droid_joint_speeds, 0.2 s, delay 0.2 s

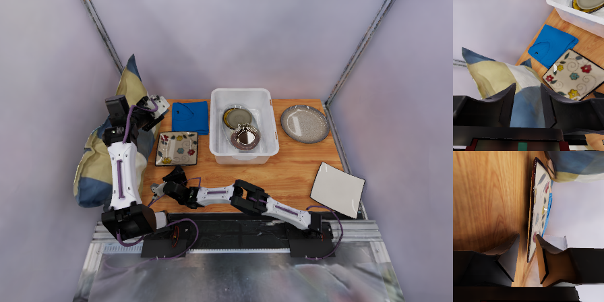R joints 77 157 119 10 44 -64, 283 284 24, 82 46 -34, 35 8 93, 33. L joints 14 74 82 -38 31 59, 382 340 333, 84 -31 -44, -53 -59 -60, 44. Camera -168 54 963, 51 -1 -86, 0 -100 1

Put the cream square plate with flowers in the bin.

[0.00, 0.00, 0.00, 0.01, 0.00, -0.01, 0.62, 0.00, 0.00, 0.00, 0.00, 0.00, 0.00, 0.49]
